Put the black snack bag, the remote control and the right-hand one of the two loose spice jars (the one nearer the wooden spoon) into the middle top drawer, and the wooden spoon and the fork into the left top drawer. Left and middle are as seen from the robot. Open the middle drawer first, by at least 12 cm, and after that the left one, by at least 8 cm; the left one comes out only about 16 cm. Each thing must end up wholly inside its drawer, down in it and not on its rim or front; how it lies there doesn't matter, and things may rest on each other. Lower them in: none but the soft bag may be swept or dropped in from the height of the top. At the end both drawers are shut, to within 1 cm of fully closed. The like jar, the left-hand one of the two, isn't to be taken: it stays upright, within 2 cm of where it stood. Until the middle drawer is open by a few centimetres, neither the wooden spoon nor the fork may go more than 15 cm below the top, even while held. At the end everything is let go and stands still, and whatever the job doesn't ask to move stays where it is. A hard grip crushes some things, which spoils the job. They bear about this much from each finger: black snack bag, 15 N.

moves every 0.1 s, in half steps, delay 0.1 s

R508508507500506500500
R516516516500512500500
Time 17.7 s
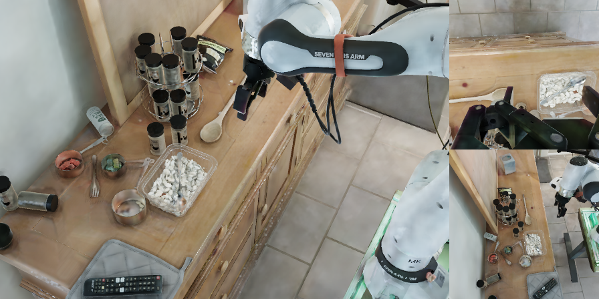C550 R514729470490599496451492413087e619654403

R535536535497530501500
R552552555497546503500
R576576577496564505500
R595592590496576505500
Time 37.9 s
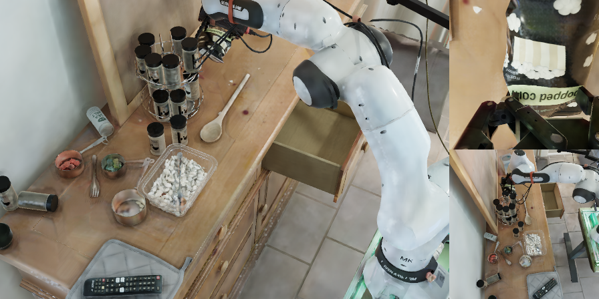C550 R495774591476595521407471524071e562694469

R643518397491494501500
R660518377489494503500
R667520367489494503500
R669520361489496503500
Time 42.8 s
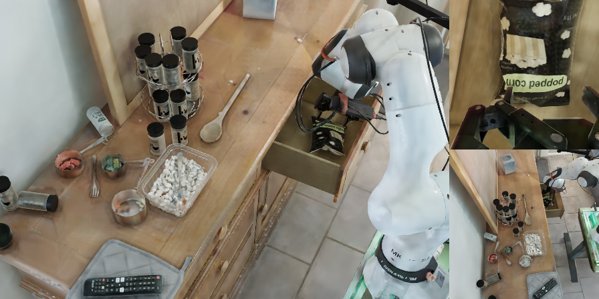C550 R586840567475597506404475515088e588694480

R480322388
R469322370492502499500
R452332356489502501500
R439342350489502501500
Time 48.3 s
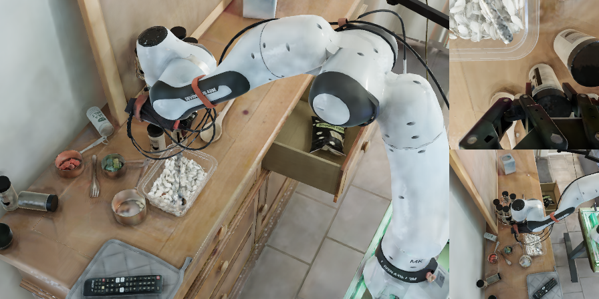C550 R467781502507599510412501547043e557670437

R508504501501500503460
R509504499
R509504499
R507504498
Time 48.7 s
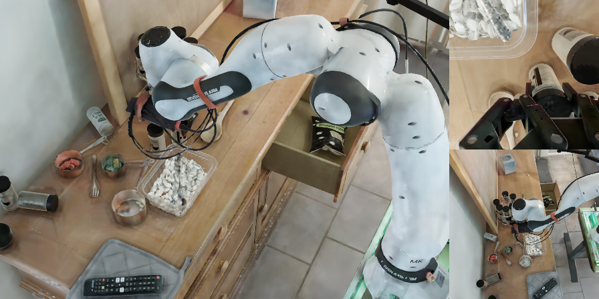C550 R467781502506599511412500547043e558670437

R507504498
R507504498
R505504497
R505504497
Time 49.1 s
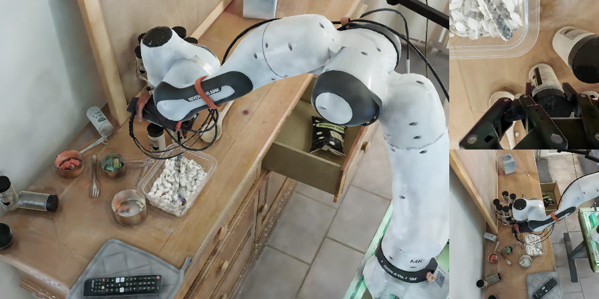C550 R468781503505599511412499548043e559669437

R505504497
R511484493
R517466487
R523436482
R524406478
R549372486498496499490
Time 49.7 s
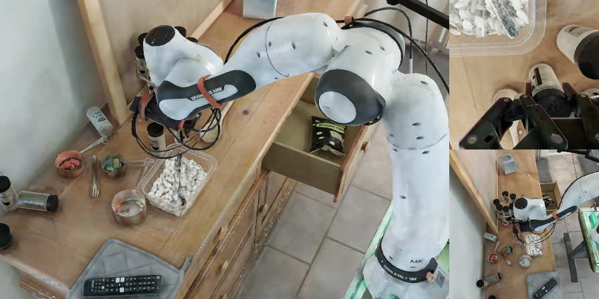C550 R470777502505599511412499548043e562667435

R573354496498492499490
R615370514497486501490
R647394527497482501490
R672428535497482501490
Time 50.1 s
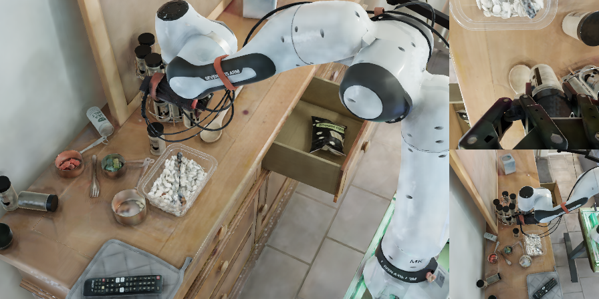C550 R482760505504599512411498545043e573660431

R682452536497482501490
R680468535497480503490
R674474535500480506490
R670478539500478506490
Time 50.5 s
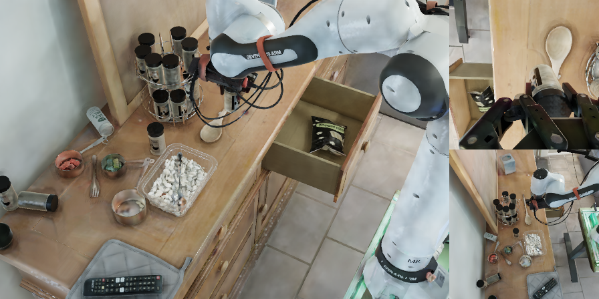C550 R510756513504599510408500539043e589654426

R668480540502478507490
R665486541502478507490
R663490542504480508490
R660504544504478506490
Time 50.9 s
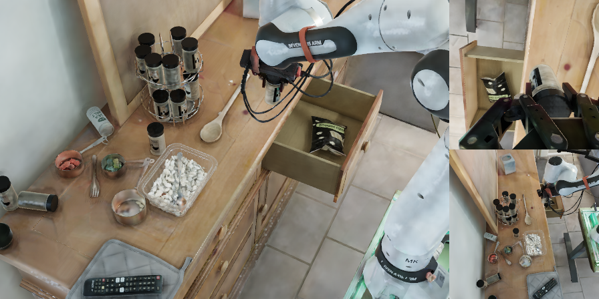C550 R538757519501600509405498532043e601652421

R657516547504478506490
R643546544504478506490
R631572545503478505490
R599608538503478503490
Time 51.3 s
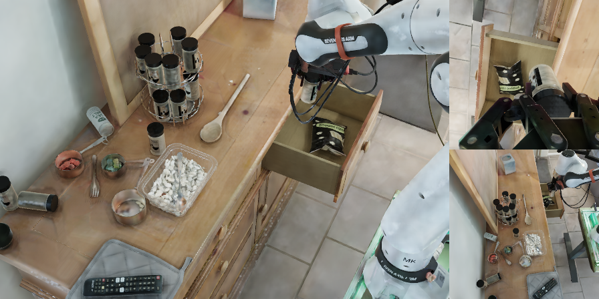C550 R562764525498600509403496524043e607652420

R570634536503480503490
R542656533501484503490
R527668534502486501490
R514676536503490499490
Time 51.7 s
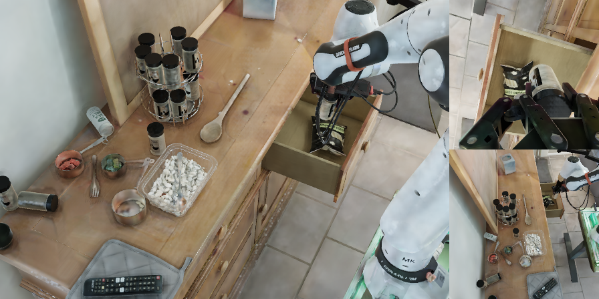C550 R572786526493599509402492517043e601654428

R506680540503492497490
R498682539504494495490
R490682537502494494490
R484674537502494494490
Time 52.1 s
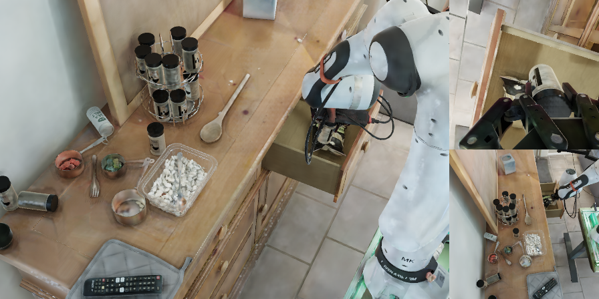C550 R575812525494599509401492515043e586661445

R479666537
R479640539
R477618539
R476590541
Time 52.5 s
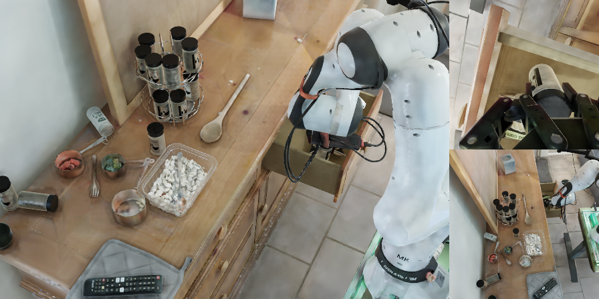C550 R575834524497600508401496514043e579673461

R476570543503498505490
R474544540504498508490
R473524538504498508490
R474510536504498506490
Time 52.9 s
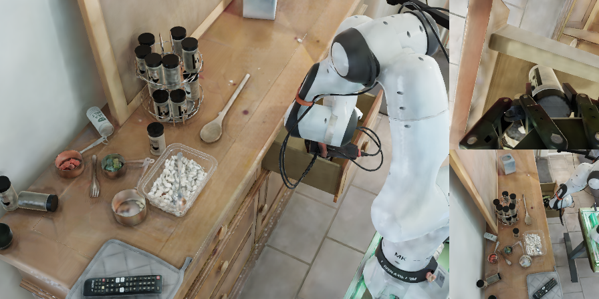C550 R575842525497600508401496514043e579680468

R474504534503498505490
R475502532503498505490
R476502530503498505490
R477504524
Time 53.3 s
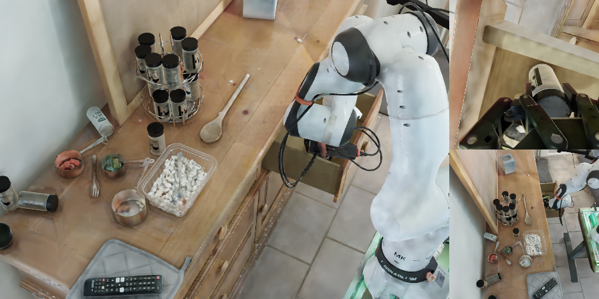C550 R574842528496599510401495514043e579681469

R484506516
R494506506
R500504500
hold
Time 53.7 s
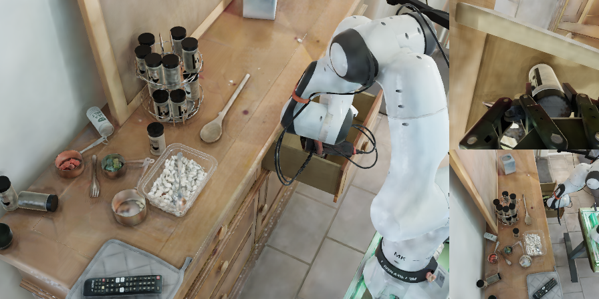C550 R572843530495599510401494513043e578682470

R501498496
R499496497
R497496497
R497496497
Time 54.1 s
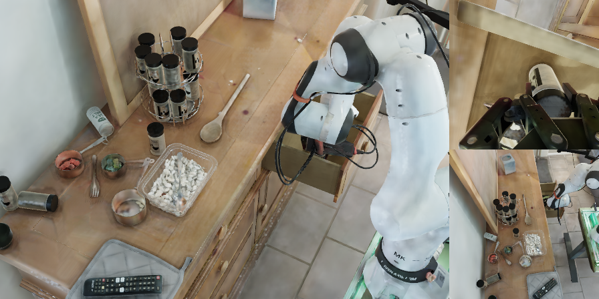C550 R572843530495599510401493513043e579682470

R499496497
R499496497
R501496498
R501496498
R501496498
R501496498
R501496498
R501496498
R501496498
R501498496
R501498496
R503500497
R503500497
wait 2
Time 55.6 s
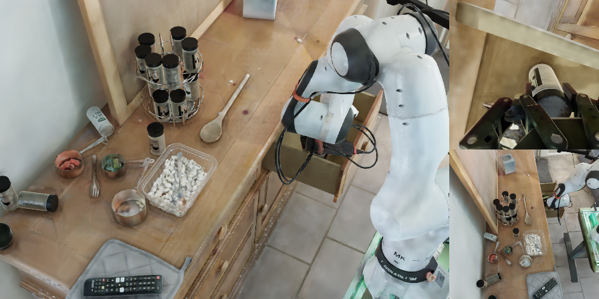C550 R572843530494599509401493513043e579682470

hold
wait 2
R502500501500500500527
R502500501500500500527
R500500500500500500527
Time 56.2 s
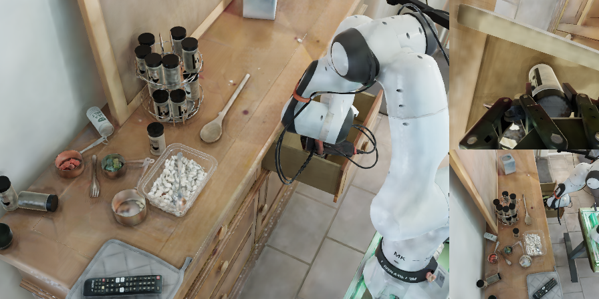C550 R572842530494599509401493513049e579682470

R502500501500500500521
R502482501500500500512
R502462501
R500422500
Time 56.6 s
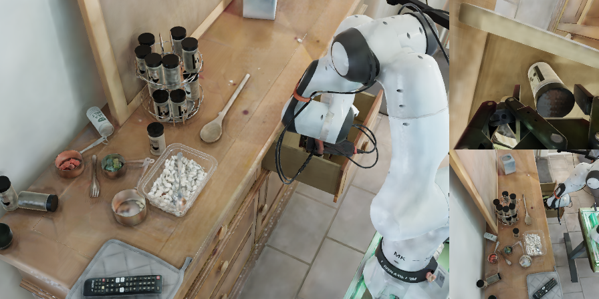C550 R573841530494599510401493513070e579680468

R497388497
R493352496
R490328491
R485318476500496500500
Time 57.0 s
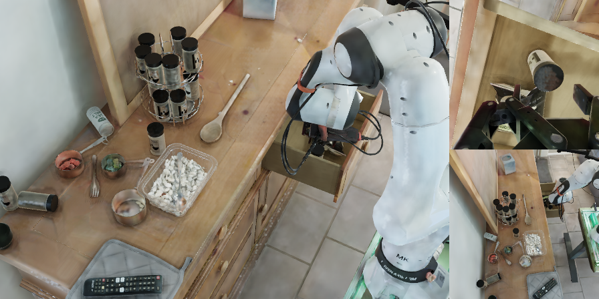C550 R573824533495599510401494512070e580670456

R479318460500492500500
R454346420498478499500
R432374385497466501500
R412412358497454501500
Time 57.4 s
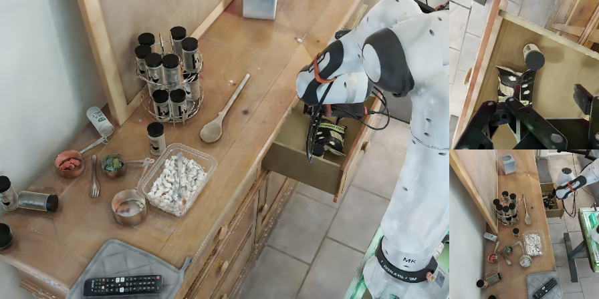C550 R569800526496600509400496502070e590658437

R403436346498448499500
R400452343500444500500
R398458347501442498500
R400460350501442498500
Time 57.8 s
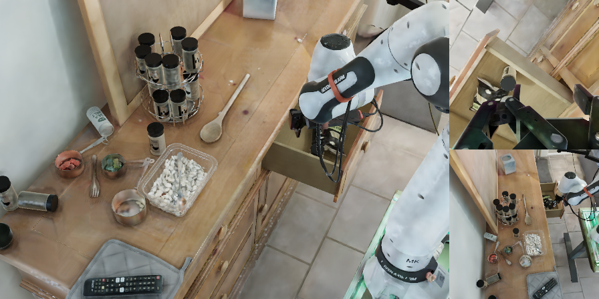C550 R555792503495600505404497474070e604653423

R400462354501442498500
R399462358503442497500
R398462360503442497500
R395462363503444497500
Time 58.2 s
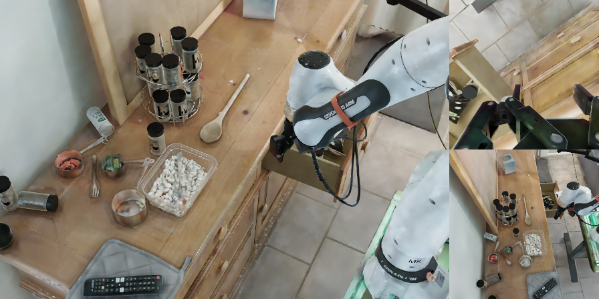C550 R539788480495600503415497447070e612652415

R392464366501446496500
R386464371501448496500
R380466373499450497500
R371466378499452497500
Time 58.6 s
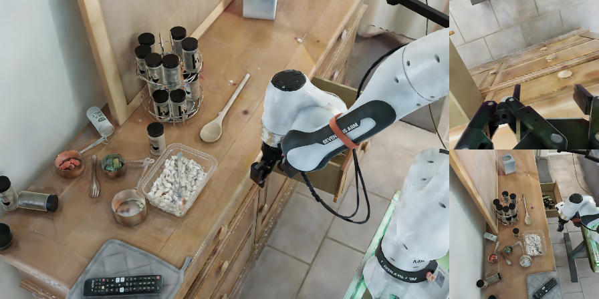C550 R524783459496600503432499426070e615652412

R363466384499454496500
R355468390499458496500
R348474392500460494500
R341480394500464494500
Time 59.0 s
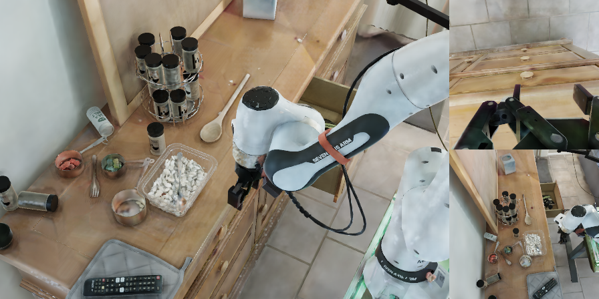C550 R507777440495600502450499414070e609652413

R335484394499464491500
R331488392499466491500
R329488392499466491500
R327490391498466493500
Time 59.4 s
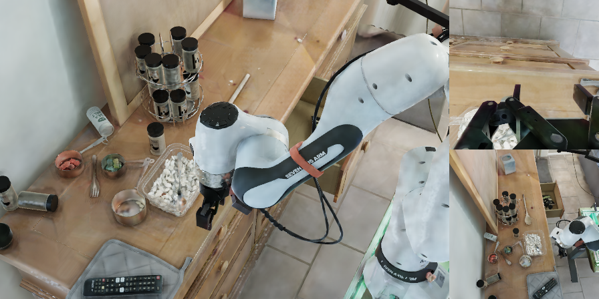C550 R487773424496600502465501406070e595652412

R326490389496466492500
R328490387496468492500
R328492387496468492500
R346496399498472493500
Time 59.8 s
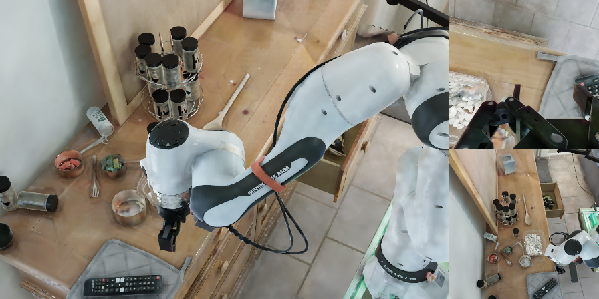C550 R467769409498600501480501402070e579655411

R361500411497474495500
R393506436497482495500
R420508455497486495500
R442508473499490496500
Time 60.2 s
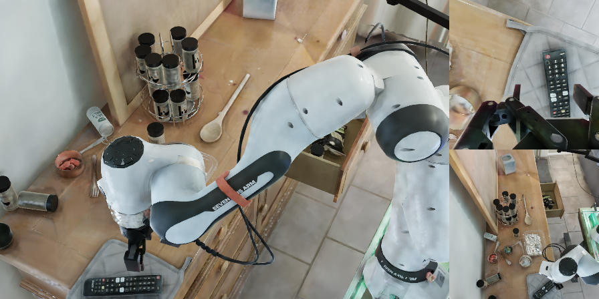C550 R454767399499600500489500401070e568659409

R454508479499492497500
R464508482499494497500
R470508482
R474508483
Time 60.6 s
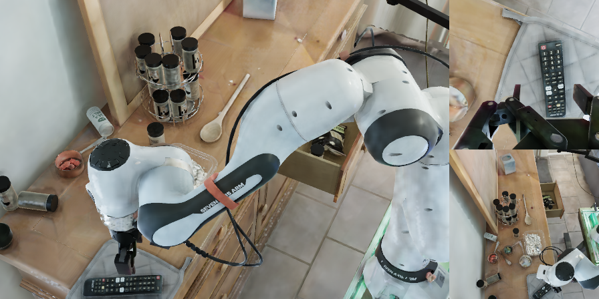C550 R451767398500600500491500400070e564661409

R476510484
R475510486
R477510486
R479510487
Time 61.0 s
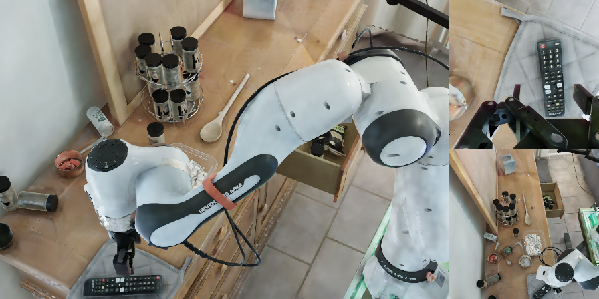C550 R449767397500600500492500400070e563662409

R484508491
R490504497
hold
R501496503
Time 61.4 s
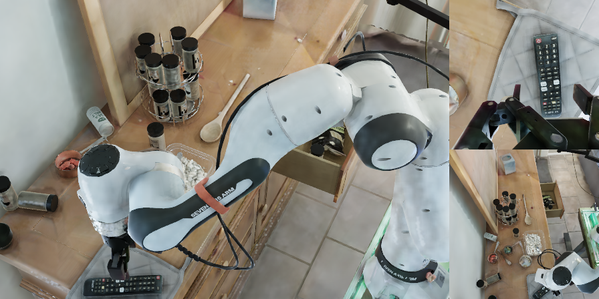C550 R447769396501600500493500400070e560664409

R504496501
R504496501
R506498502
R506498502
R506498502
R506498502
R506498502
R506498502
R506498502
R506498502
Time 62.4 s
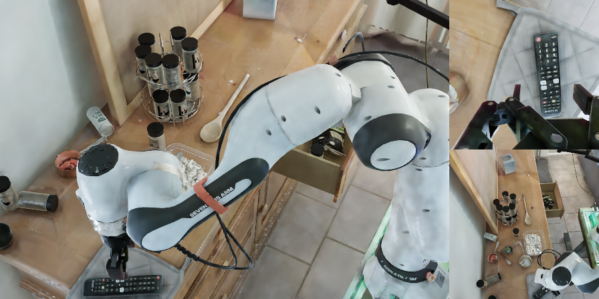C550 R447768396501600500493500400070e560664409

R506500502
R504502501
hold
hold
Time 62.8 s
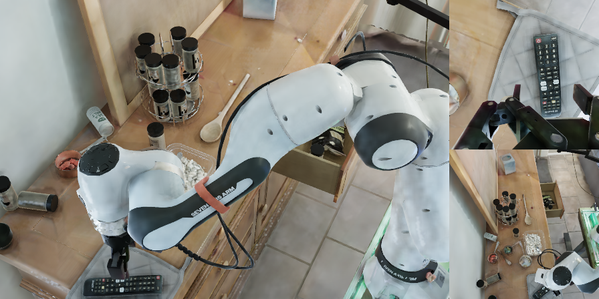C550 R448768396501600500493500400070e560663409

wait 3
R493518496501496503500
R489538490501492503500
R477570480501486503500
R466600470499480502500
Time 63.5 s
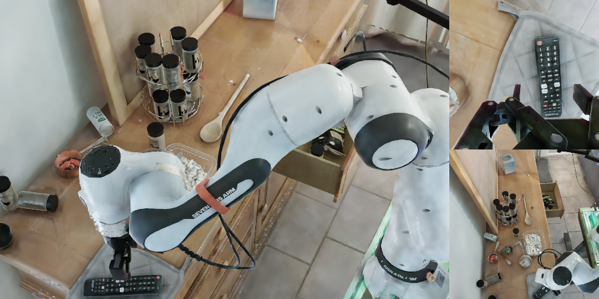C550 R448770396501600500494500400070e560664409

R464610469499480502500
R464608474499484502500
R470588484499490502500
R474570489499494504500
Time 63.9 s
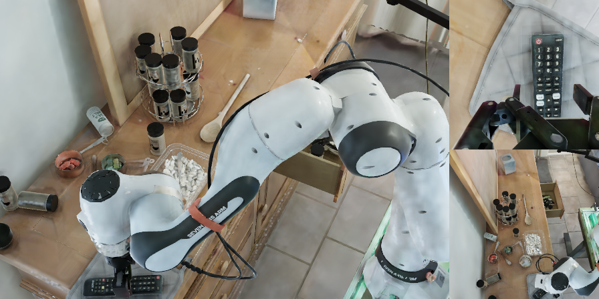C550 R446786392502600500503500400070e554668408

R475542492501496504460
R477524493501496504460
R479512493501498504460
R481508494499498504460
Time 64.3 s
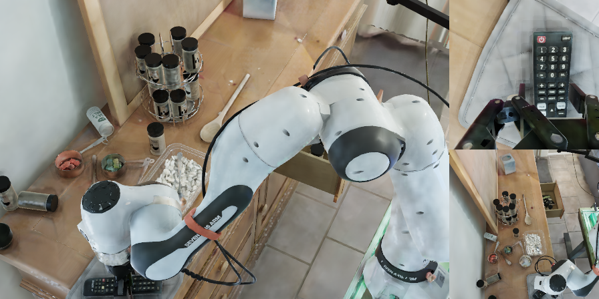C550 R446790392502600500504500400050e551670408

R481508494499498504460
R481508494499498502460
R483508493499498502460
R485508493499498502460
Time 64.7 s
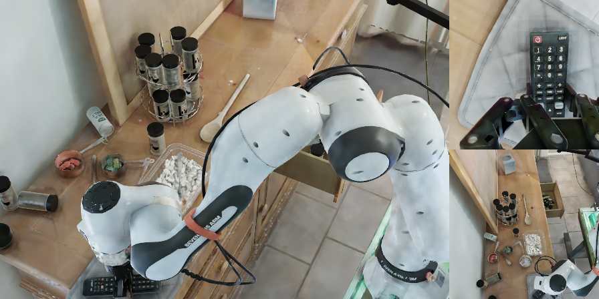C550 R445790392501600500504500400042e551670408

R487506496
R490506497
R494504498
R498504499
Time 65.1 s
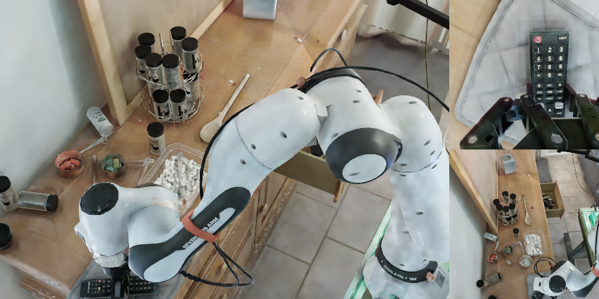C550 R443791391500600500505500400042e550671408

hold
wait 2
R502480501
R502460501
R508420507
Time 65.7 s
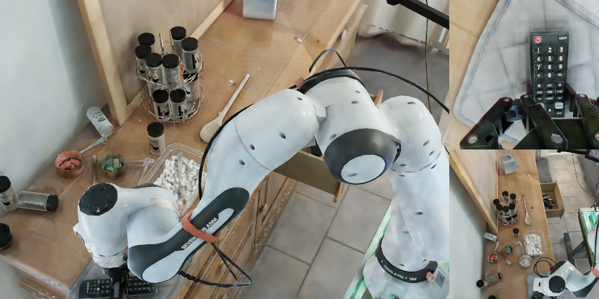C550 R442790391500600500505500400042e550671408

R518380514
R552356548501504496490
R582346579501508496490
R610376616499514496490
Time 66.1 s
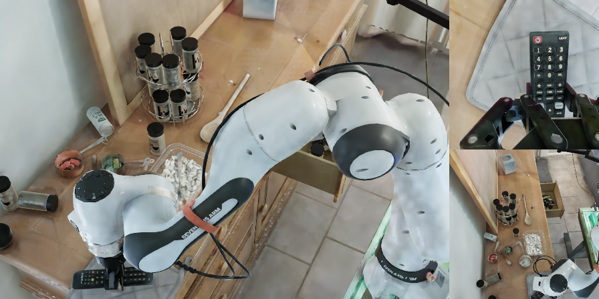C550 R442776395498600501504501400042e556667409

R634412638497518495490
R649446649497522495490
R653468651496524494490
R652478646495526496490
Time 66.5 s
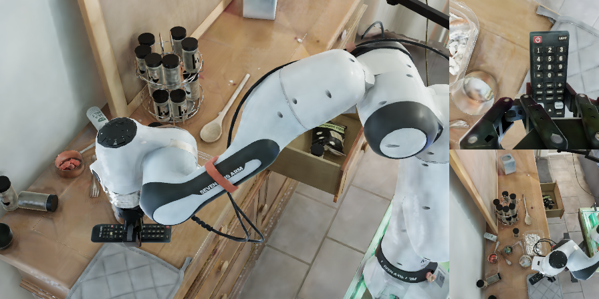C550 R456766418500600502495502400042e569659413

R646482640494526498490
R642482639496526501490
R637484635495526503490
R636486632494528504490
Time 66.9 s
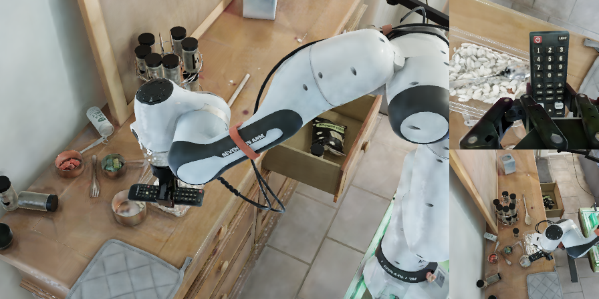C550 R473765442502600502482503402042e580655416

R637486629494528504490
R640488625496530505490
R641488622496532505490
R645488617496534505490
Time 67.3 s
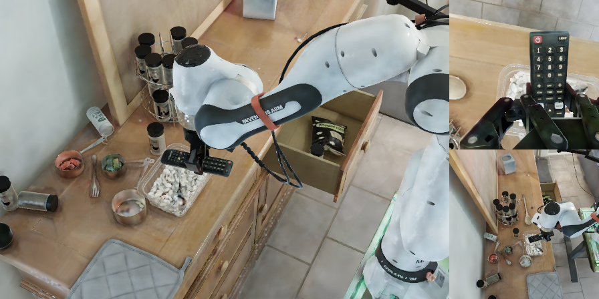C550 R490765464502600501467502406042e590653418

R648490613499536504490
R650490608499538504490
R651490604499540504490
R653492598499542504490
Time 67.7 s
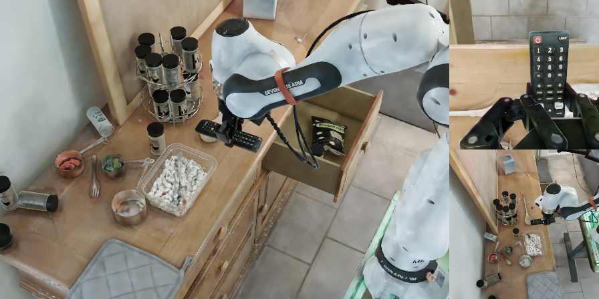C550 R510765485502600500450502413042e598652419

R656492595499544504490
R656492591499546504490
R654494588501546504490
R653496586501548504490
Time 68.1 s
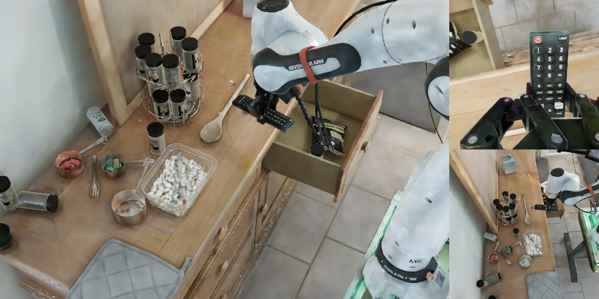C550 R532764503502600500433502426042e603652419

R651500585501550504490
R647510586499554504490
R644518587499556504490
R637540591499560502490
